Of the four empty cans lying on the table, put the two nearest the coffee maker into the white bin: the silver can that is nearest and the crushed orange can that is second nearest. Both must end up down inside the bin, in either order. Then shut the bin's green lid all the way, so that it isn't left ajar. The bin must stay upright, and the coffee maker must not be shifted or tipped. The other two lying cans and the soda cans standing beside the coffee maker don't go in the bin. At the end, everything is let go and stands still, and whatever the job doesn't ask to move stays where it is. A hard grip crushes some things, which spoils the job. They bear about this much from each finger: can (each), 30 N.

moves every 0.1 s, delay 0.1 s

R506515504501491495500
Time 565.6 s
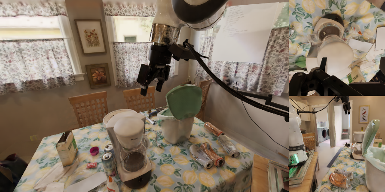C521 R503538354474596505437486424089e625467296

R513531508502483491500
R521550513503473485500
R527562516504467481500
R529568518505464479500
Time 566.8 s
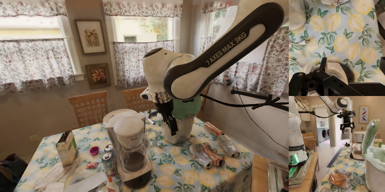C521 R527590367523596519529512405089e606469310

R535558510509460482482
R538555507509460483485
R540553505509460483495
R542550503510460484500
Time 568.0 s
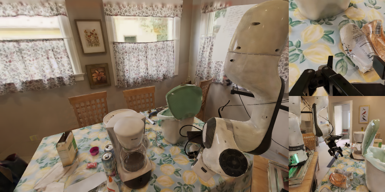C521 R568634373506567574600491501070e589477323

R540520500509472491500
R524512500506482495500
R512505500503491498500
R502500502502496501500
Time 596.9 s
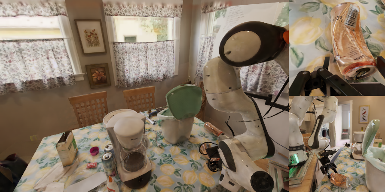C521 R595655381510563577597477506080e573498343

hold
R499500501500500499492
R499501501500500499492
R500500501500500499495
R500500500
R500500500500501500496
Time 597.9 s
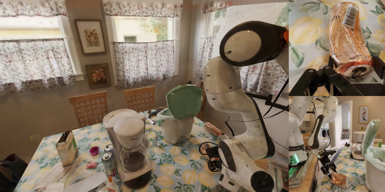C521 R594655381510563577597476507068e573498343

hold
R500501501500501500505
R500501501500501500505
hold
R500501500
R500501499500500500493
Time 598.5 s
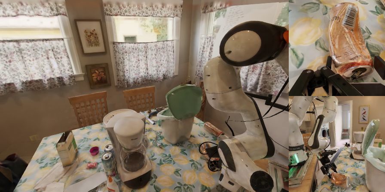C521 R594655382511563577597476506073e573498343

R500501499500500500493
R500501499500500500495
hold
hold
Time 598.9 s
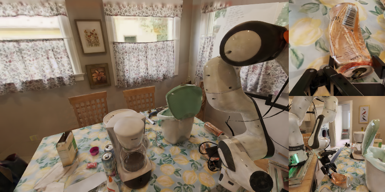C521 R594655382511563577597476506066e574497343

hold
R486491500498500499500
R472481500495500499500
R451467501492500499500
R436453503490499500500
R428443504489498500500
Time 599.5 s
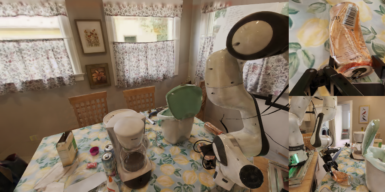C521 R584652381514568572597475505066e578490338

R426438503489497500500
R428438503489497500500
R431439502489497499500
R434441504488497499500
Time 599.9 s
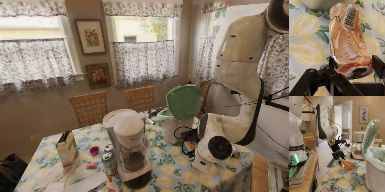C521 R561635383514577562597476509066e590478328

R437442505488496499500
R440441508488496498500
R443441510488496498500
R447440513488497497500
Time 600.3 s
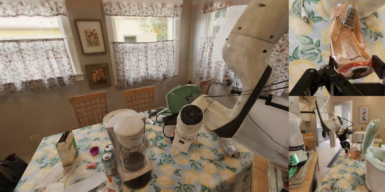C521 R541617385512585551597478514066e598473320

R450440515488497496500
R456439520489498494500
R459440522488499493500
R461441526487500492500
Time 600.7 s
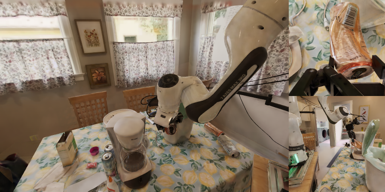C521 R524596391510591540596481518066e601471316

R463442530486501492500
R465447538485503491500
R466453546484504490500
R472466556483506488500
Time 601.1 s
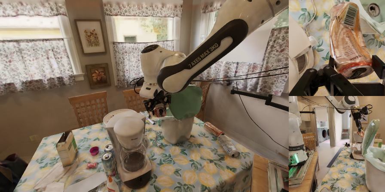C521 R513574400513595529596481520066e598473319

R477476565482507487500
R485492563483508488500
R491503558484508489500
R495511540488506491500
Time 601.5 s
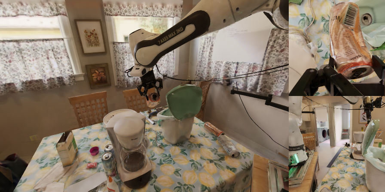C521 R509564417521597514596477516066e588480330

R496513522492504492500
R497512509495502494500
R500509501496501494500
R503507498497501495500
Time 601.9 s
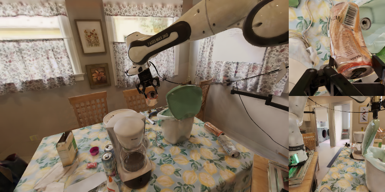C521 R507566423523597509596475516066e581488338

R504507497497501495500
R504508497498501496500
R503507499498501497500
R503505500
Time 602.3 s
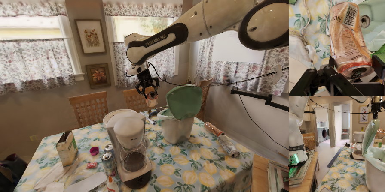C521 R507567422527596507595472516066e579489339

R502502501
R502499501
R501498500
R501498499
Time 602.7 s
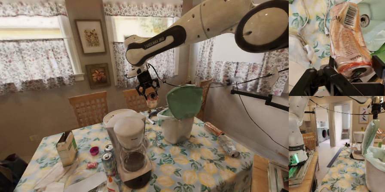C521 R508568423528596506595472515066e578490339

hold
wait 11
R502501499
hold
hold
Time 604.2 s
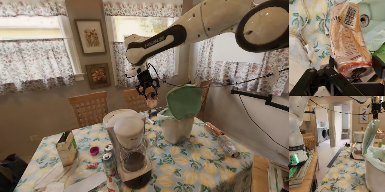C521 R508567422528596506595472515066e579490339

hold
hold
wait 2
R510508509494503496500
R522516516488507493500
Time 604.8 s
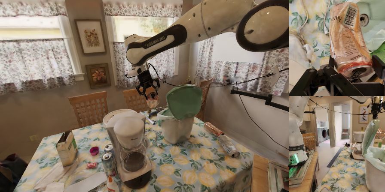C521 R509567422529596505594471515066e578491341

R537527526482511490500
R543537537480513489500
R547546544481513492500
R548551546483512495500
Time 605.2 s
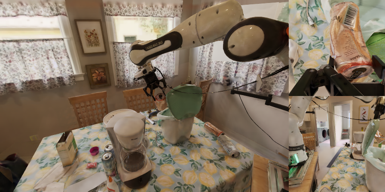C521 R525574427538591483592463510066e578500350

R549553544486511499500
R550552542489510501500
R548553537491508505500
R547555533491506507500
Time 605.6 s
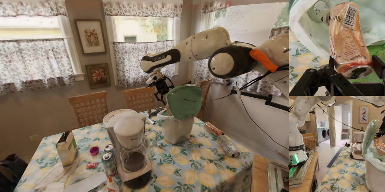C521 R543590439537587467593463505066e581513362

R543561527491504511500
R539568523491502514500
R530568514491499514500
R524564507492497514500
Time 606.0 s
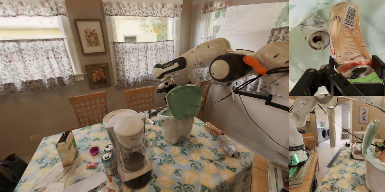C521 R558607446526586457596474506066e588519370

R513553501493496512500
R506543498494496511500
R500528499497497508500
R496517501499499505500e510507506
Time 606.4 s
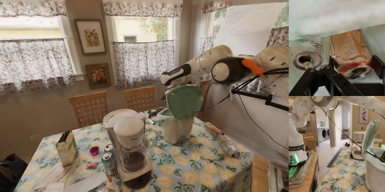C521 R564620445519585451598484511066e593523373

R495509502500500503500e508505505
R496506504
R499507505
R500507505
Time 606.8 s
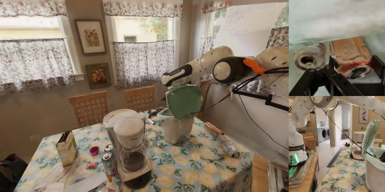C521 R562621444517585450598487512066e595523374

R500507505
R500506504
R500504503
R499502503
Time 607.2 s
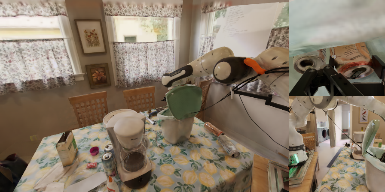C521 R563622445517586451598487512066e595524375

R499500503
R499499502
R499499501
hold
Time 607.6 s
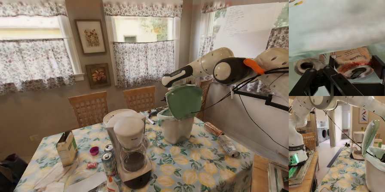C521 R562623446517586452599487511066e596524375

hold
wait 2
R500499499500500500508
R500499500500500500508
R496484502503503499506
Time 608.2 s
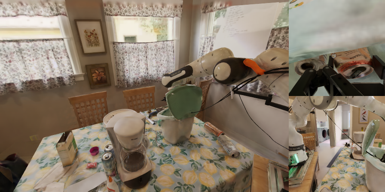C521 R562623446517586452599487511075e595524375

R492470504506506498500
R487447508509508497500e506467489
R484428510512510497500e507458485
R484414512514510498500
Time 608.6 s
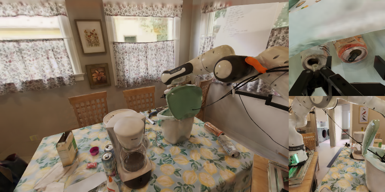C521 R558613449516589457599484503074e596520373

R488407512514510498500
R493406510513509499500
R497407507512508500500
R500409501513506501500
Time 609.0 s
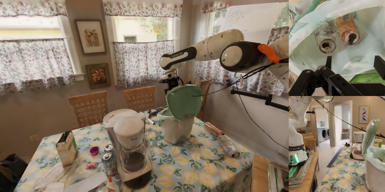C521 R553586456511595471598485490074e597508368

R502410495513506502500
R507412479514506504500
R512416464515507505500
R517434445516507507500
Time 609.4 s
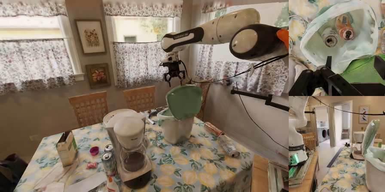C521 R552558457506599486598491483074e600495358

R519460445512506506500
R526475428512507507500
R530500417512508507500
R527510429510507506500
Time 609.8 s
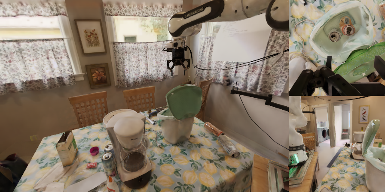C521 R554541447498600502597503477074e608477337

R534525414510508506500
R533548414511509506500
R531558416514510508500
R528559429513510507500
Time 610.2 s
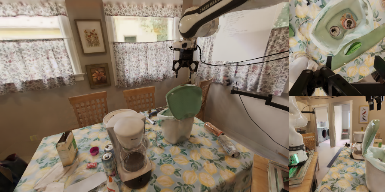C521 R558548428492599513596511473074e613469313

R524558442511509506500
R519539461508507504500
R514522476505505503500
R509508485503504503500
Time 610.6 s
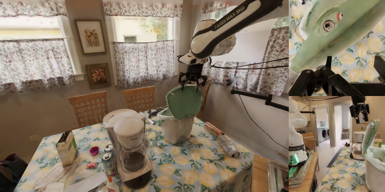C521 R562562416491597521594515468074e616467298

R506502491503503503500
R505500492502503503500
R505501492502502503500
R505501492
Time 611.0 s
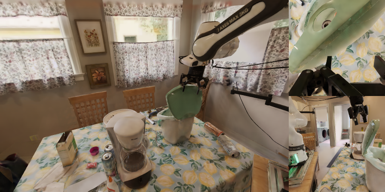C521 R563562415490597522593517467074e617467295

R505501494
R504500497
R502500499
hold
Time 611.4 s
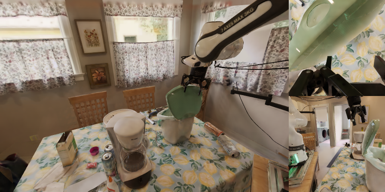C521 R564562413489597524592519466074e617468292

R499500502
R498500502
R498501502
R498501502
R498501502
R498501502
R498501502
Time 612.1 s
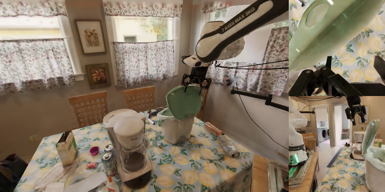C521 R564562413489596524592519466074e618468292

R498501502
R499500502
R499499502
R499499502
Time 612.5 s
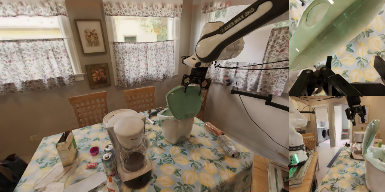C521 R564562413489597523592519467074e618468292

R499499502
hold
hold
hold
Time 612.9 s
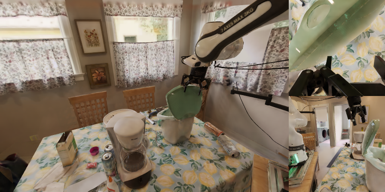C521 R564562414489597524592519467074e617468294

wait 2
R495503511
R490507523
R482512541
R477517555
R475521562
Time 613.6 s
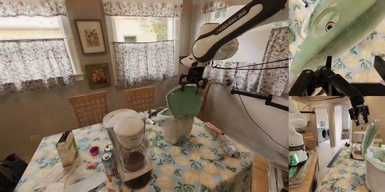C521 R560563421487596523593520468074e616468302

R474523564
R474526562
R474528559
R476533555
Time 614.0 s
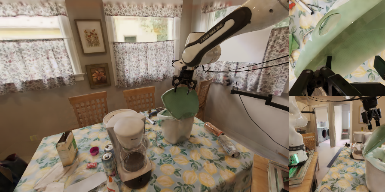C521 R553571437488597523593519468074e612470321

R477536552
R478541547
R479545544
R481549538
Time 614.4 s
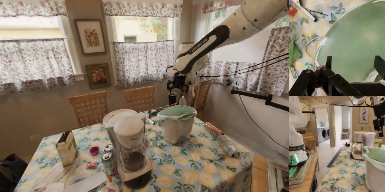C521 R548582450488597522593519468074e608477337

R482552534
R487549525
R490545519
R494534512
